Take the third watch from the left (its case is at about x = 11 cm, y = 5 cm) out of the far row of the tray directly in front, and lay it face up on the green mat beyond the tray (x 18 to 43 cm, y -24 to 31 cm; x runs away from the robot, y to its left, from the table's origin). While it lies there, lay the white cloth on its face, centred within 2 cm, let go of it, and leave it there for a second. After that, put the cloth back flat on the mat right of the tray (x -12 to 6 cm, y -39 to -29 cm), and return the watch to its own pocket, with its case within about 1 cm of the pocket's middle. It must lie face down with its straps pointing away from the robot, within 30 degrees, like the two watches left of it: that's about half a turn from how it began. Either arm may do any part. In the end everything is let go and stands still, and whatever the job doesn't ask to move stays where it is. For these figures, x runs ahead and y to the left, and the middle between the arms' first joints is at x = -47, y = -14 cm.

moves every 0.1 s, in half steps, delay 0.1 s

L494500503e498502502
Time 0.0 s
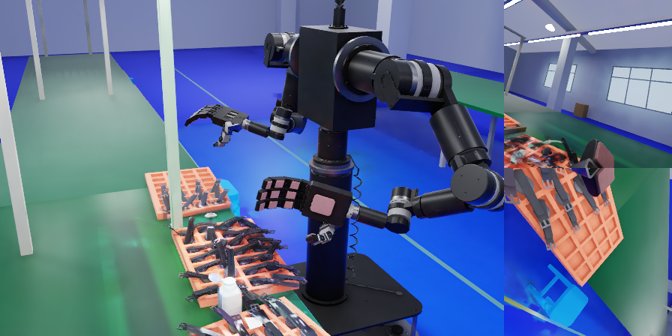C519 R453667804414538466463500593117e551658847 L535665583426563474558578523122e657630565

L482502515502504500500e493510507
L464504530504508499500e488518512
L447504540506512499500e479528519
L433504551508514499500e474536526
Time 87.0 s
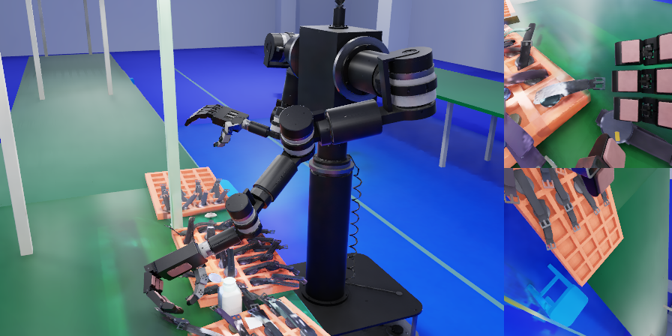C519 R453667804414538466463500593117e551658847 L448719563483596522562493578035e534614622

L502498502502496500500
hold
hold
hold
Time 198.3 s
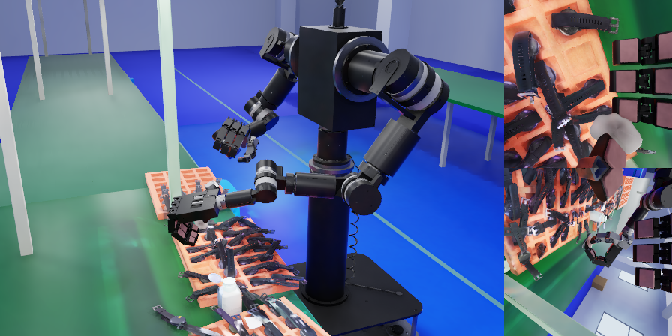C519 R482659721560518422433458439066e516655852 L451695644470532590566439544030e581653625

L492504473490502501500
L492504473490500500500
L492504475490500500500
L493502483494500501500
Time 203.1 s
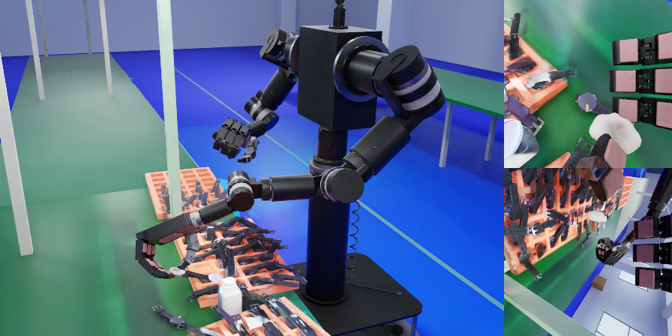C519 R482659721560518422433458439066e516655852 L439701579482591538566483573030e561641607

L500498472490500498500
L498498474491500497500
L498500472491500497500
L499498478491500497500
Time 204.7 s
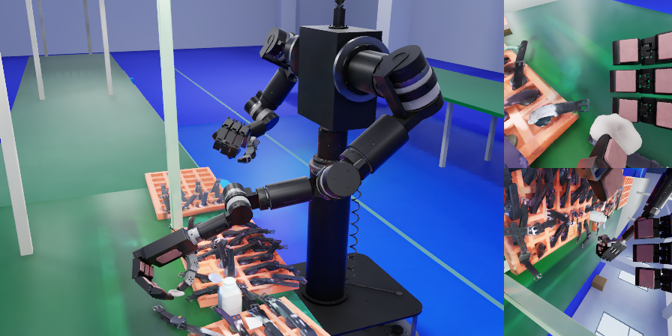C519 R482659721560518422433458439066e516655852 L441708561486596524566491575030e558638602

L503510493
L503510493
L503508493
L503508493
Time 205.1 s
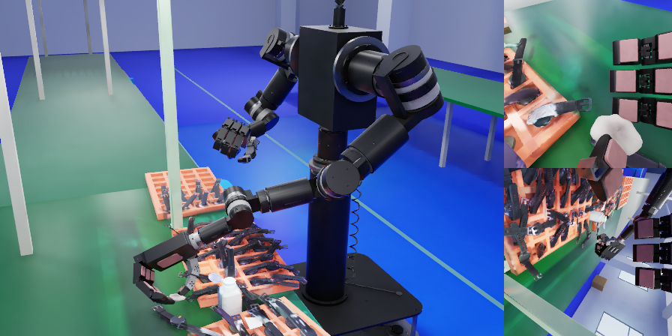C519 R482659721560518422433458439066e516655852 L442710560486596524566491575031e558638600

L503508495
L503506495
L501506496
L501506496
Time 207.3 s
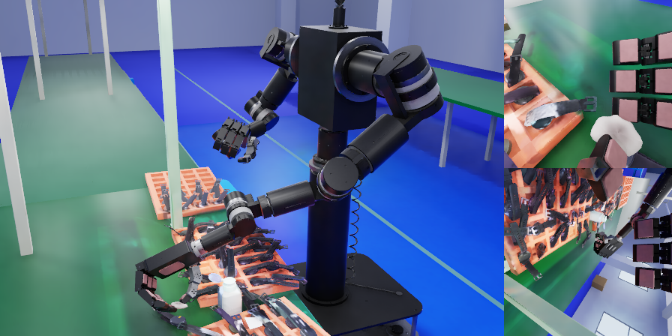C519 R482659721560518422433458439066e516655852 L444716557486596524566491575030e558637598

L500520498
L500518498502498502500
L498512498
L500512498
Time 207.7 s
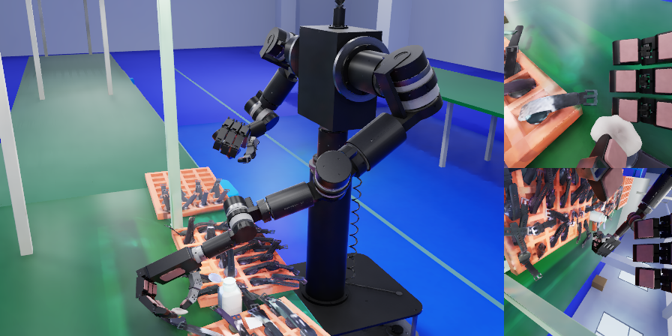C519 R482659721560518422433458439066e516655852 L443720556484596524565491576030e556636597

L502514498
L502512498
L502510498
L500510498
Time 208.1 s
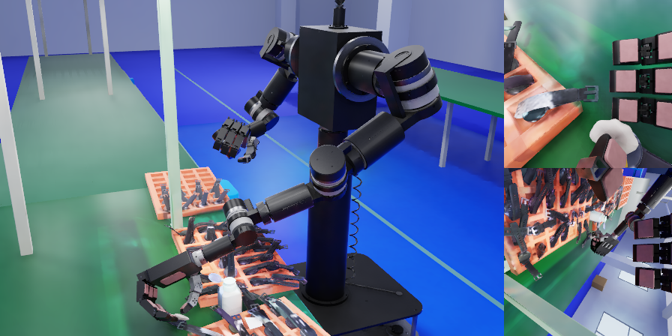C519 R482659721560518422433458439066e516655852 L444723556484596524565491576031e555635596

L500506500
L500504500
L500508500
L500506498
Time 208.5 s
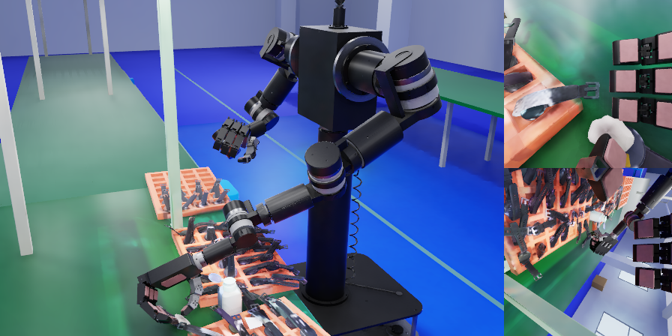C519 R482659721560518422433458439066e516655852 L444724556484596525565491576031e554634596

L500504500
L500506500
L498504500500500500508
L498500500502500500508
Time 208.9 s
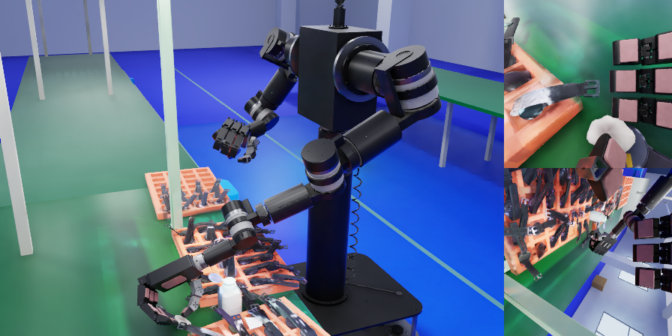C519 R482659721560518422433458439066e516655852 L444725556484596524565492576036e553633595

hold
hold
hold
hold
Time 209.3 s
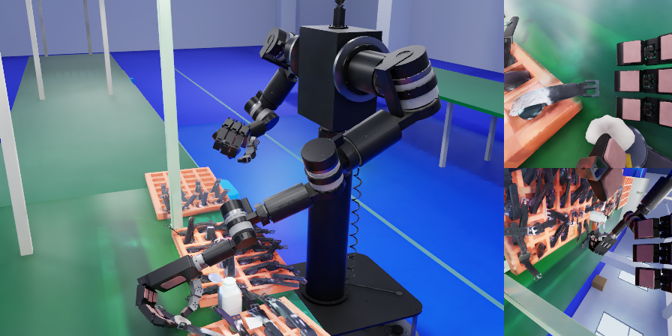C519 R482659721560518422433458439066e516655852 L444725556485596524565491576038e553633595

hold
L500500502500500500509
L503498504500500500509
L505496505500500500510
L507494505500498500508
L505490505
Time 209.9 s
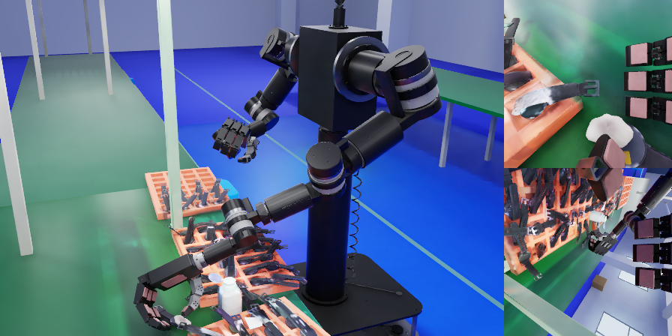C519 R482659721560518422433458439066e516655852 L444724556485596524565491576054e554634596

L505490503
L502496502
hold
hold
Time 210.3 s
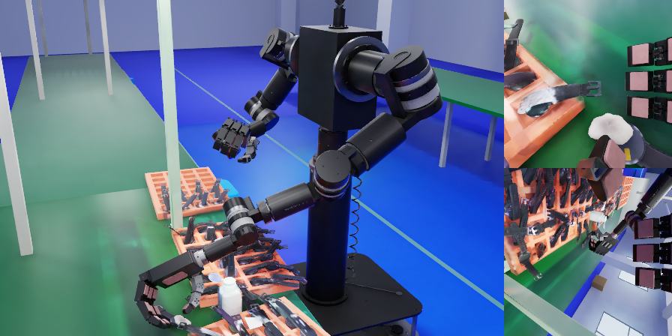C519 R482659721560518422433458439066e516655852 L445723557484596524564491576055e556636599

hold
L504498497498496502500
L506500497497492505500
L508502499499492504500
L508502499498494502500
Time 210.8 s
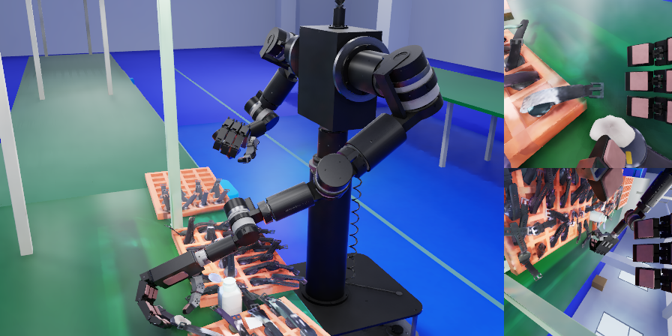C519 R482659721560518422433458439066e516655852 L446722556481596522561494579055e557637601

L506502497498494502500
L504502499498494502500
L504502497498494502500
L504502497498494502500
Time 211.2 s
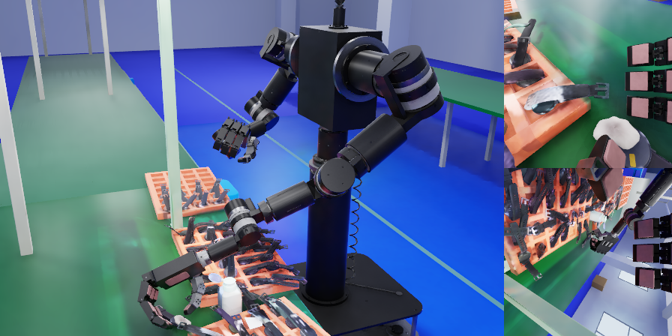C519 R482659721560518422433458439066e516655852 L447723556478596519558496582055e556637604

hold
L502502500498496502500
L502502498
L502504500500498500493
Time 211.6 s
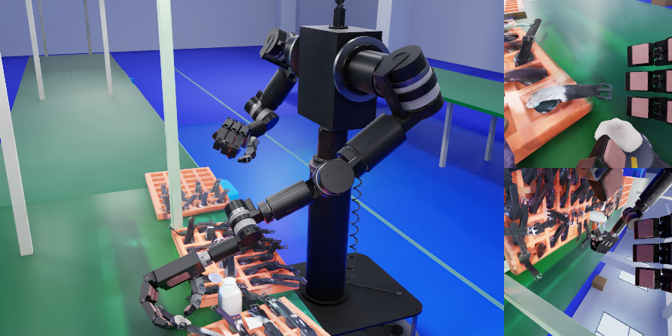C519 R482659721560518422433458439066e516655852 L447723555476596518555498583055e556637606

L500502498500500500493
L498504498
L500504498
L500502498
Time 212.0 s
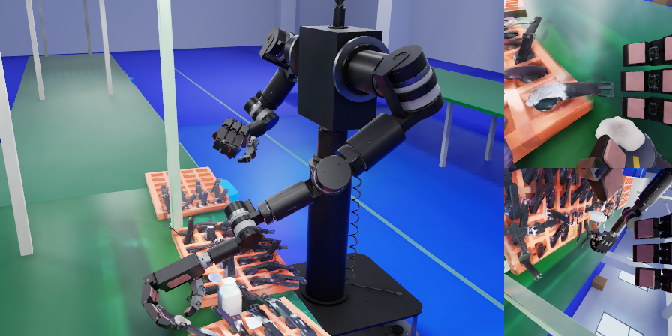C519 R482659721560518422433458439066e516655852 L447724555476596518555498583048e555637606

hold
hold
hold
hold
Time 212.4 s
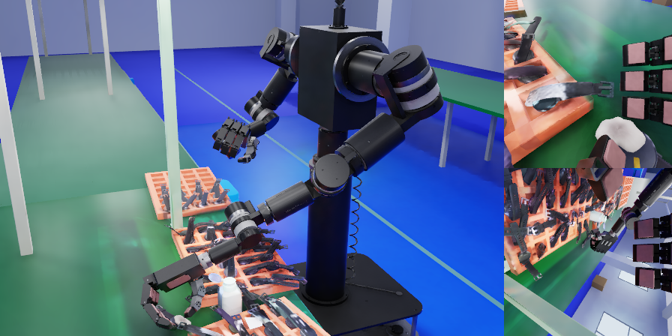C519 R482659721560518422433458439066e516655852 L447724555476596518555498583048e555637605

hold
L498502500502500500500
L498504498504500497500
L497502496
L498502498502500498500
L498504498502500500494
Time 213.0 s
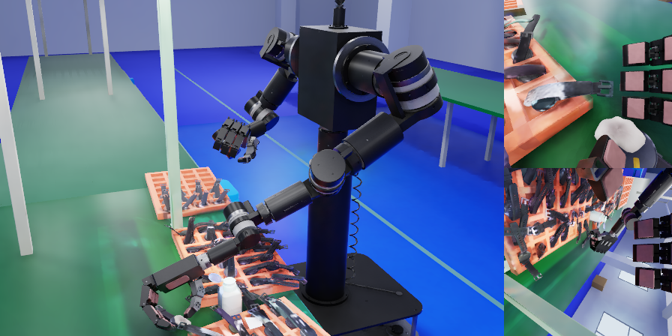C519 R482659721560518422433458439066e516655852 L447725555478596519555496583048e554636605

L498502498500500500494
L500502498500500500496
L500502500502498500494
L500502498500500500496
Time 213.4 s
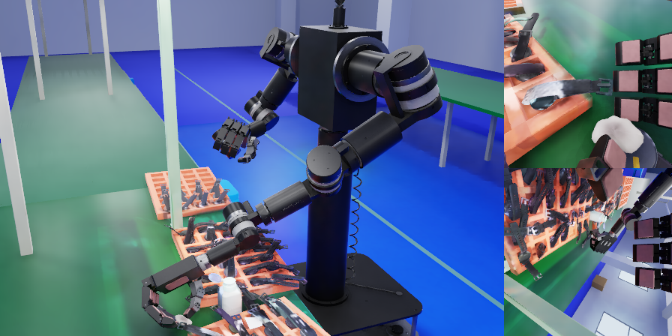C519 R482659721560518422433458439066e516655852 L447726555478596520555495583036e553635604

L500500498500500500495
hold
hold
hold
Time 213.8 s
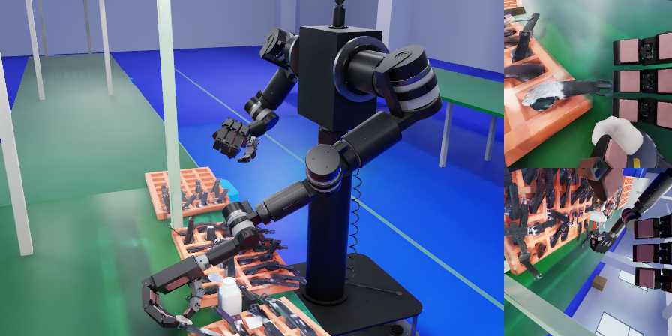C519 R482659721560518422433458439066e516655852 L447725554478596520555496583031e553635604

hold
hold
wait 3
L496496503
L495494505
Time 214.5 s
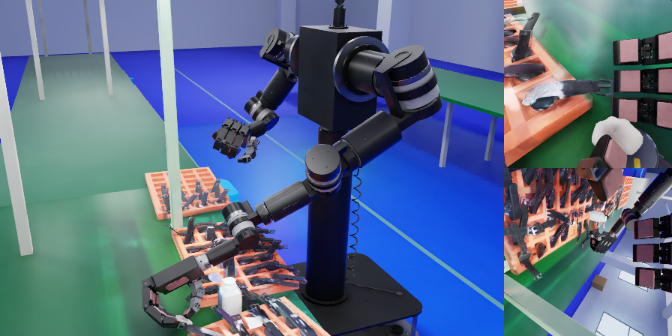C519 R482659721560518422433458439066e516655852 L447725554478596520555495583031e552635604

L493494505
L495496505
L494496503
L496498503
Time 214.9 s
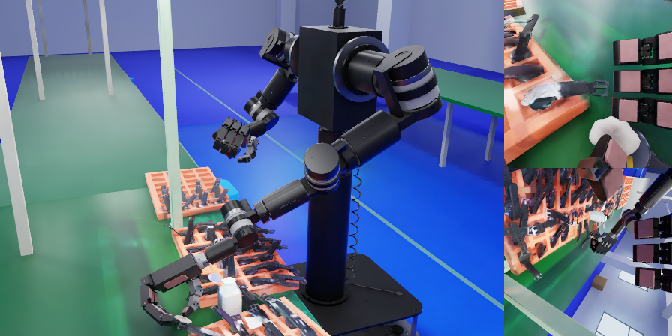C519 R482659721560518422433458439066e516655852 L445724555478596520555495583031e551634605

L494496503
L496498503
L496498503
L496498503
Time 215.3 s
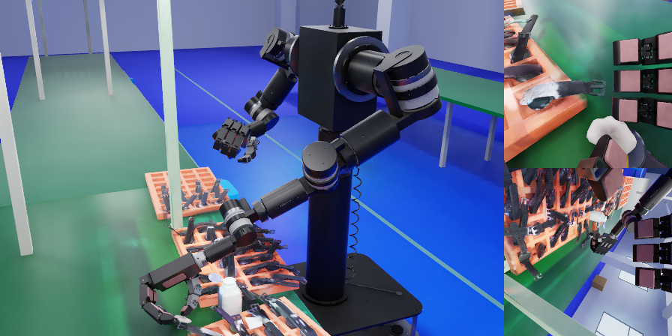C519 R482659721560518422433458439066e516655852 L445724556478596520555495583031e550633606

L496498503
L496500503
L497500505
L495498505
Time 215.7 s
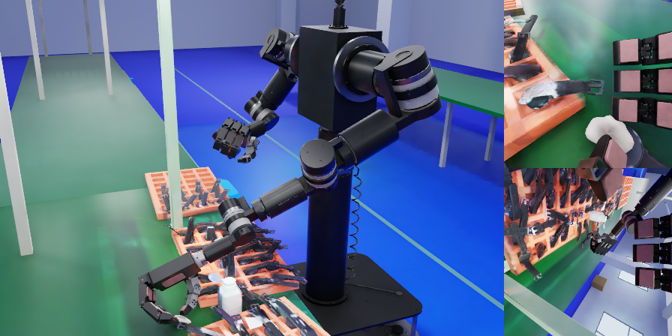C519 R482659721560518422433458439066e516655852 L444724557478596520555495583031e550632606

L494500503
hold
hold
L500502500
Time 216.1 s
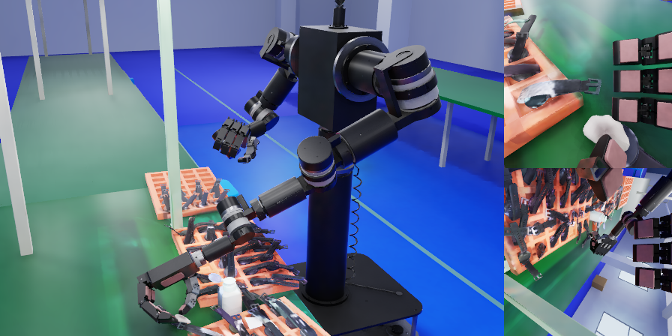C519 R482659721560518422433458439066e516655852 L443724557478596520555495583031e549632606

hold
hold
hold
hold
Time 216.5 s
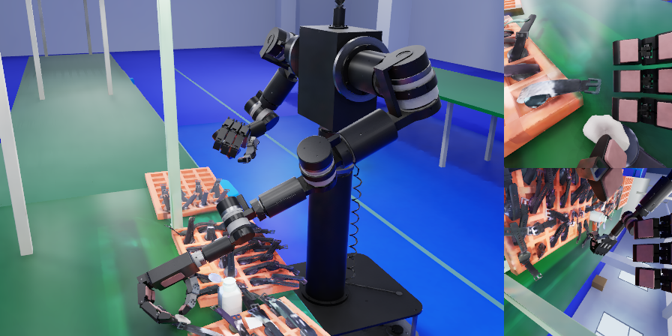C519 R482659721560518422433458439066e516655852 L443724557478596520555495583031e549632606

hold
hold
hold
L500500502500500500506
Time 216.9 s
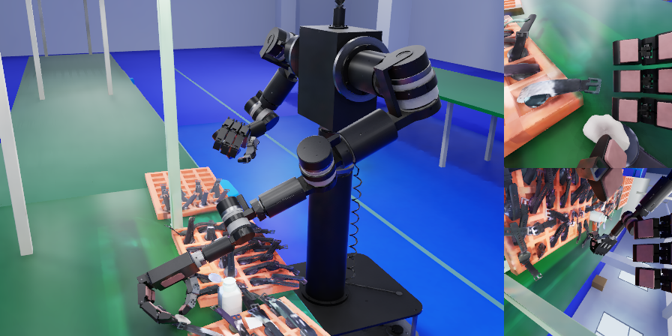C519 R482659721560518422433458439066e516655852 L443724557478596520555495583031e549632606

L500498502500500500506
L503496504500500500507
L503496504500500500506
L503496504498500500507
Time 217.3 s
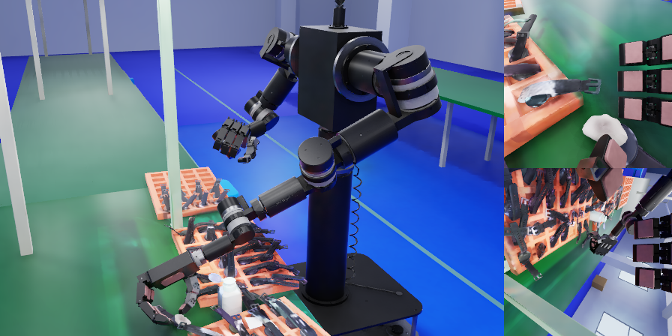C519 R482659721560518422433458439066e516655852 L443723557478595520555495583043e549632607

L503496504500500500506
L503498504e509504493
Le509502491
hold
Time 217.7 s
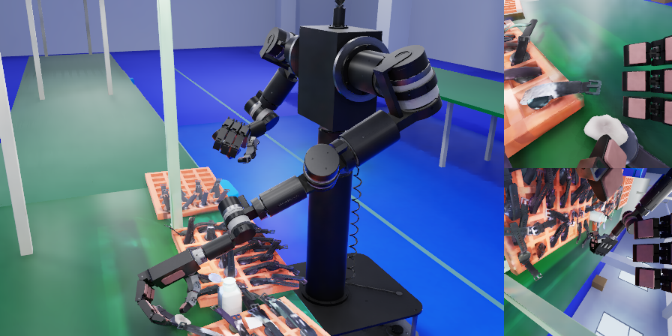C519 R482659721560518422433458439066e516655852 L444723558478596519555496583049e550633607

hold
hold
hold
hold
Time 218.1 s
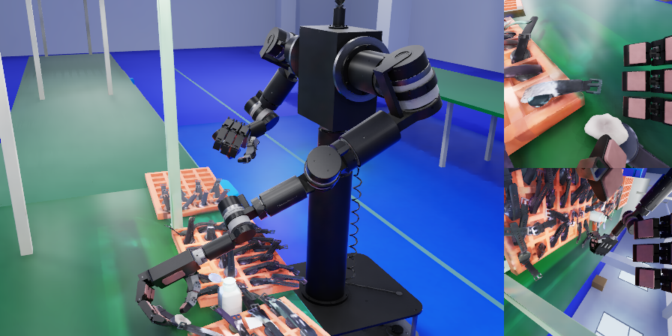C519 R482659721560518422433458439066e516655852 L444723558478596520555496583049e550633607

hold
hold
L504502497500504498500
L506502497498506498500
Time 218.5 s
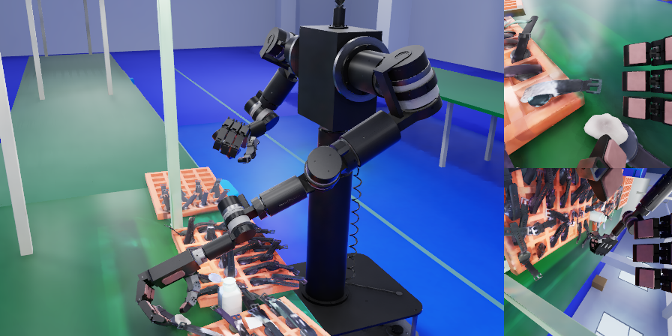C519 R482659721560518422433458439066e516655852 L444723558479596520556495583049e551633607

L507502495498504498500
L508504497499504496500
L506504497
L504502497500502498500
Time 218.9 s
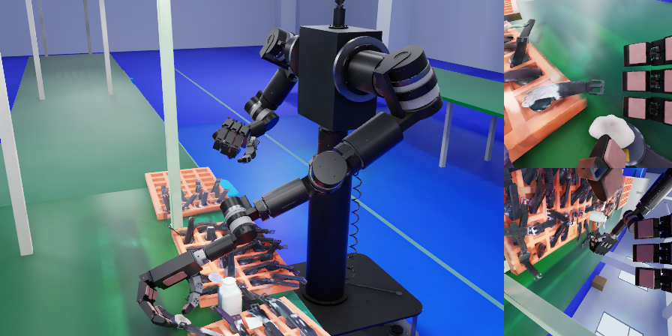C519 R482659721560518422433458439066e516655852 L445723557481596520558495581049e553635605

L504502497500504498500
L504502497
L503502495498504498500
L502502498
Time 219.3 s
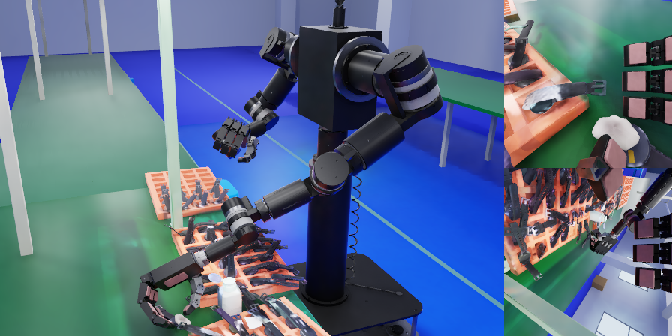C519 R482659721560518422433458439066e516655852 L446724557483597519561495579049e554636603

L504502497500504498500
L504502497
L503504495500502498500
hold
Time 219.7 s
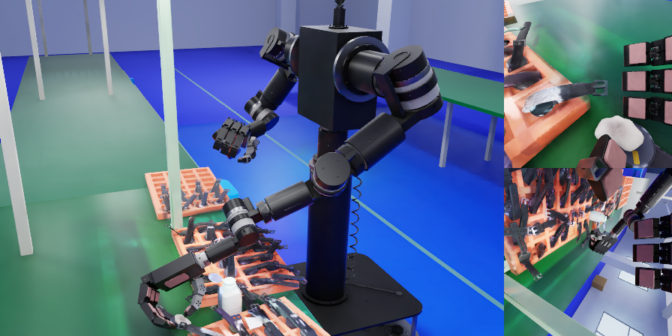C519 R482659721560518422433458439066e516655852 L447725556485597520562494578049e555636602

L500500498
L500502498
L498504498
hold
